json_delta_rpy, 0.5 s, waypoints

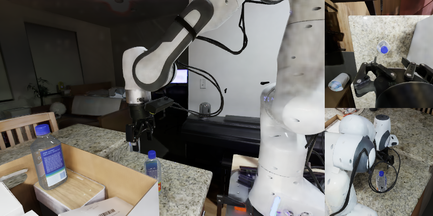R 433 75 209, -4 -1 -100, 2 100 -1, 88. Camera 121 533 489, 43 -87 -24, -90 -44 -3

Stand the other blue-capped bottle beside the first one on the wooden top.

{"arm": {"position": {"x": -24.4, "y": -12.8, "z": -5.4}, "rotation": {"roll": 0.5, "pitch": -2.5, "yaw": 1.0}}}
